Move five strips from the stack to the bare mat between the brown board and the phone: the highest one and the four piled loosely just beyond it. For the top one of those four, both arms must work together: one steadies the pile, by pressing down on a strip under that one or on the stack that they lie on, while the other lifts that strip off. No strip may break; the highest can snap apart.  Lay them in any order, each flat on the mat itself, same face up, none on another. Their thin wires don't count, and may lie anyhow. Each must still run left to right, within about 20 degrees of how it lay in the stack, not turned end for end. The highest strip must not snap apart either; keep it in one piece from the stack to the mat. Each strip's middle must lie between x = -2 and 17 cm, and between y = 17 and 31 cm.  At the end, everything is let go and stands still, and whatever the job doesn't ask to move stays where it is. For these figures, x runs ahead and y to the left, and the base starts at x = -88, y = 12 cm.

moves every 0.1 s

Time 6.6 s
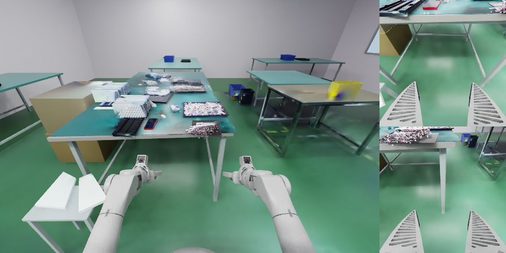C530 R567669405502568574600501496119e553604260 L444667408497567574600502502119e437604262 E500530

R496495495500497500460 L507495496498504501471 B500500497 E497502
R492489489501493500460 L513490492496508502471
R488486484501490500460 L516485489495512504487
R487485480501489500460 L517482488494514505500
R485482478501488501460 L517479486493515505500
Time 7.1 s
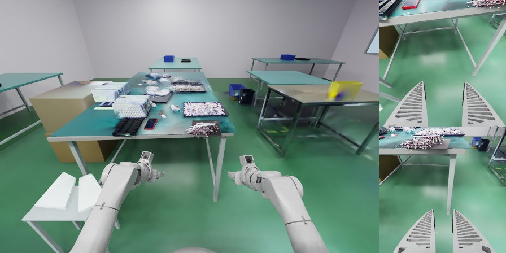C530 R562662401492566575600502508043e558606255 L453663403506572569599505486088e431602265 E500530

R484481476501487501460 L519477486493516505500
R483480475502486500474 L521475485493517506500
R482479474502485500495 L521475486495519505500
R490488483500491499500 L509482494496510504500
R491487483500491499500 L506482492494509506500e444435543
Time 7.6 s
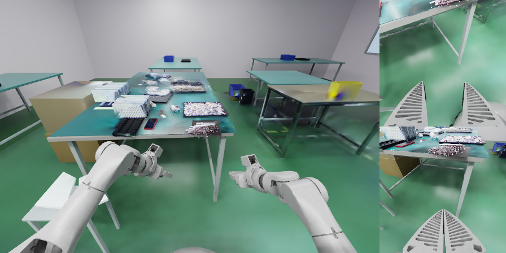C530 R553651390474564573595502532000e572606247 L468653395522580556589507455088e414588278 E500530

R484480477502487501500 L514476486491514509500e447415557
R483476473502485500500 L517468480488520510500e454400566
R483475473502485500500 L516461478488523512500e466390569
R483475474502485500500 L510456482489523512500e481389565
R483476475502485500500 L505452491491521511500e496397556
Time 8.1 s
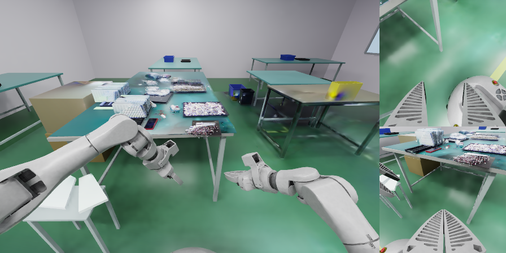C530 R543639377455561565583503555000e585604242 L484647380527591531568505427088e404557300 E500530

R483477477503485500500 L509452500494518508500e509414544
R484477478503486500500 L517452505496516505500e518432534
R485480479502488500500 L522460503497515504500
R486481481502489500500 L523468499497514504500
R488483483501490500500 L521475495496512503500
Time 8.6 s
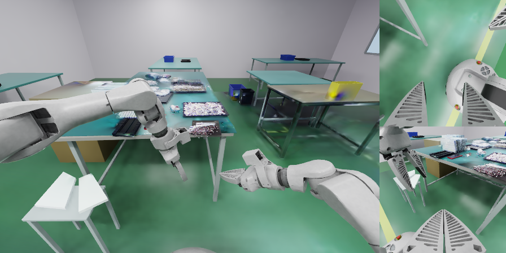C530 R534629366441559555569501572000e595600240 L492632375524596513545501411088e412529316 E500530

R490485485501491500500 L518478496497511502500e523458513
R495490493501495500500 L512485502500506501500e514471507
R498495499 L507486510
R499497500 L502496503
R499497500
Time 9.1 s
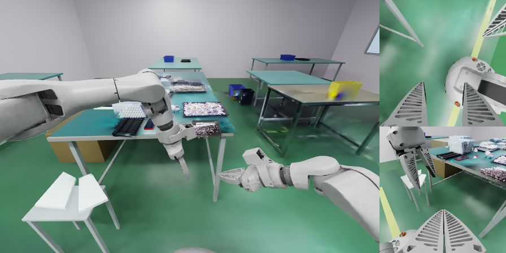C530 R532626363438558552565501576000e597598241 L496628374523597510538500408088e417519319 E500530

R500498501
R500498501
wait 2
B505500499
B510501497
B515501496
B519502496
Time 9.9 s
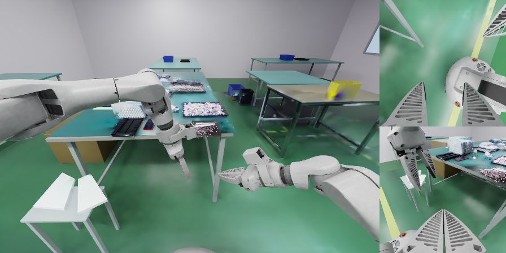C530 R532626364438558552564500576000e598598242 L496628375523597510538500408088e417519319 E500530

B521502496
B522503495
B522503495
B522503495
B522503496
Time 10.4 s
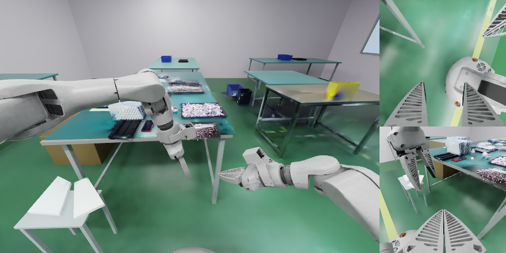C530 R533626366437558551563500578000e600599244 L496629376523597510540500408088e418520319 E500530

B522503496
B522503496
B522503495
B522503495
B522503495
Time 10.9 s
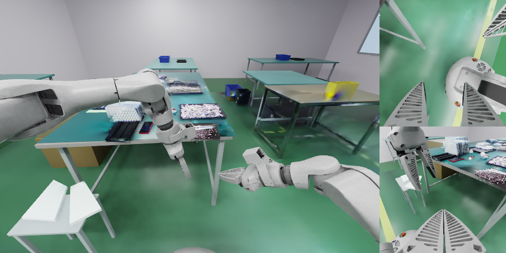C530 R530623366437558552564500577000e596596244 L494626377523597510538500408088e415517321 E500530

B522503495
B522503496
B522503496
B522504496
B522504495
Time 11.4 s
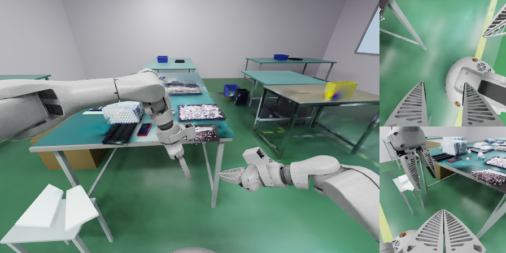C530 R528628365437558551563500577000e595600244 L492630376523597510539500408088e414521319 E500530

B522504495
B522503495
B522503495
B522503496
B522503496
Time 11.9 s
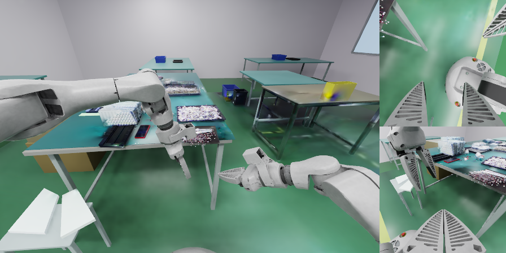C530 R530624367437558551563500577000e596597245 L493627377523597510539500408088e415518320 E500530

B522503495
B522503495
B522503495
B522504495
B522504496
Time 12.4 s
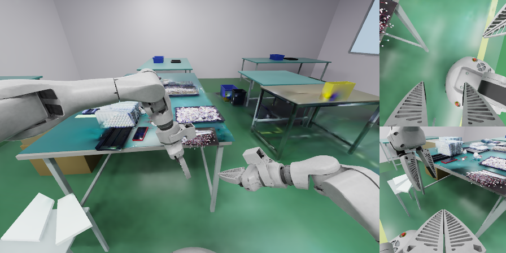C530 R533630363437558552564500577000e599602241 L496632374523597510539500408088e418524317 E500530

B522504496
B522503495
B522503495
B522503495
B522503496
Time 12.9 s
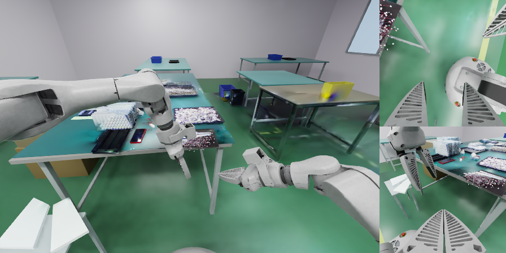C530 R529624369436558551563500578000e597597248 L493627379523597510540500408088e415518321 E500530

B522503496
B522504496
B522504495
B522504495
B522503495
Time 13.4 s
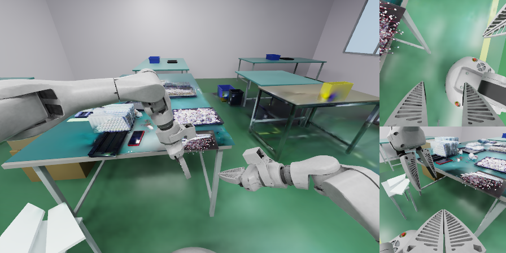C530 R531623367437558552564500577000e597596245 L495626377523597510539500408088e417517321 E500530

B522503495
B522503496
B522503496
B522503496
B522503495
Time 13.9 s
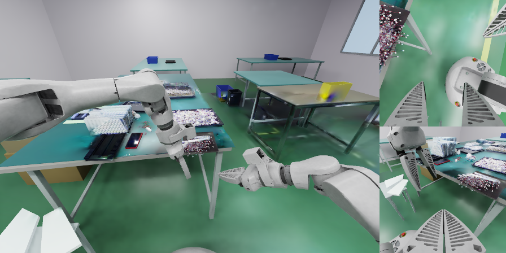C530 R529627363437558552564500577000e595599241 L492629373523597510538500408088e414520317 E500530

B522503495
B522503495
B522503495
B522503496
B522503496
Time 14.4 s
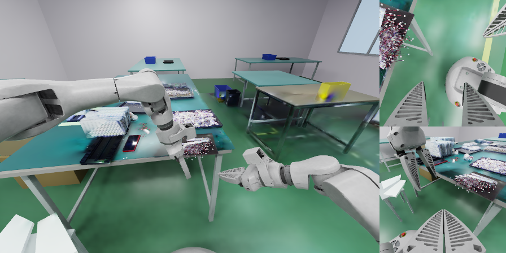C530 R532625366437558551563500577000e599598244 L496628376523597510539500408088e418519319 E500530

B522503496
B522503495
B523503495
B523503495
B523503495
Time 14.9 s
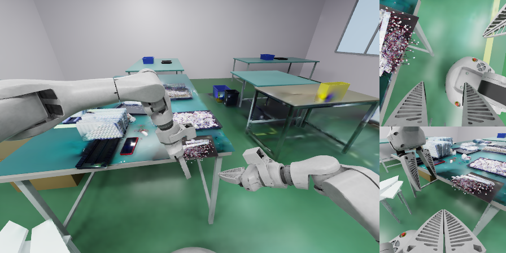C530 R529627365437558552564500577000e596600243 L493629376523597510539500408088e415521319 E500530

B522503496
B522502496
B522502495
B522502495
B522502495
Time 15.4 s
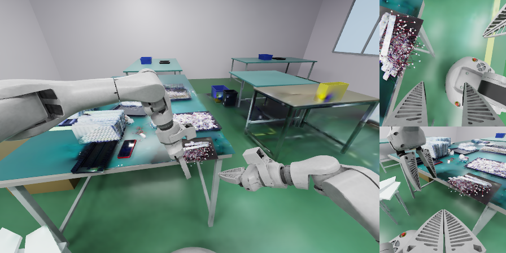C530 R536622367437558552564500577000e603594246 L500624378523597510539500408088e422516321 E500530

B522502496
B522502496
B522502496
B522501495
B522501495
